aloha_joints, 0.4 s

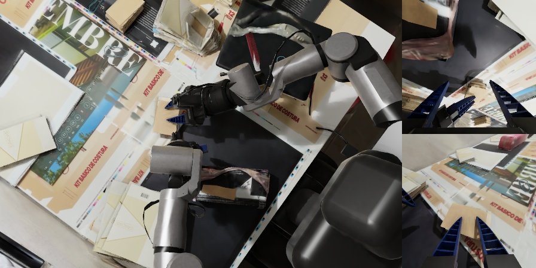R joints -62 -46 69 -87 133 -24 119, 534 1 48, 56 58 -59, 68 -73 -6, 34. L joints -98 49 -92 -87 -82 -62 75, 440 83 84, 10 -9 -99, 68 73 0, 100. Camera 354 109 1352, 5 -8 -100, -82 -57 1
[-1.709, 0.851, -1.614, -1.514, -1.435, -1.091, 1.311, 0.98, -1.077, -0.795, 1.205, -1.515, 2.325, -0.416, 2.077, 0.33]

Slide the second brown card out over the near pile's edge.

[-1.588, 0.661, -1.510, -1.025, -1.352, -1.138, 1.956, 0.98, -1.077, -0.792, 1.208, -1.512, 2.328, -0.422, 2.078, 0.34]
